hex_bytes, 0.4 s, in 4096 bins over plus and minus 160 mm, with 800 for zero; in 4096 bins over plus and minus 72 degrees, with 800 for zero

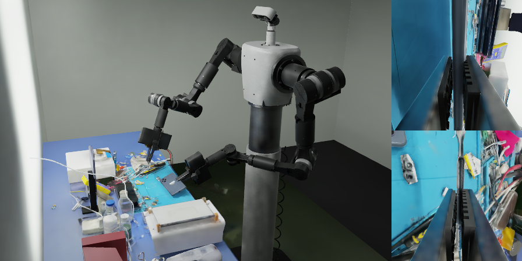R -225 777 1735, -29 90 -32, -90 -37 -24, 4. L -74 840 1641, -84 38 -38, -34 -93 -16, 8. Camera 878, 0 34 94, 100 0 0

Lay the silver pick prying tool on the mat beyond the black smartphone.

800800800800800800FFF80B7FE81785F7F780D9C0
